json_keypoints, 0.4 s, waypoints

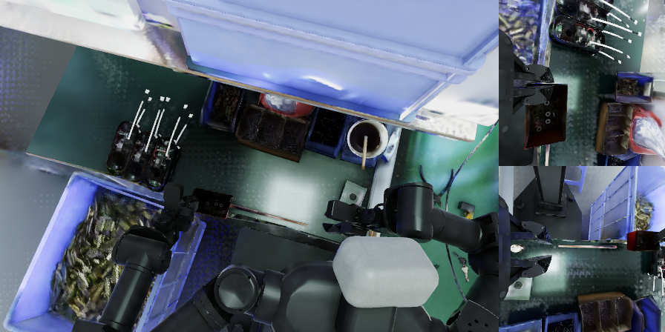R 231 18 166, -2 40 -91, 100 3 -1, 23. L 187 445 110, 56 -5 -83, 5 -99 9, 3. Camera 77 228 1367, 21 5 -98, 27 -96 0
{"right": {"points": [233.6, -30.1, 275.8, 209.7, 17.8, 166.2, 252.7, 19.2, 165.9]}, "left": {"points": [120.4, 451.0, 209.5, 187.8, 433.7, 111.1, 186.7, 456.4, 109.0]}}

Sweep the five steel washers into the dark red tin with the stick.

{"right": {"points": [238.0, -32.8, 281.9, 213.2, 15.3, 172.3, 259.5, 16.9, 172.3]}, "left": {"points": [129.9, 460.1, 217.8, 198.0, 445.7, 119.6, 197.2, 465.6, 118.1]}}
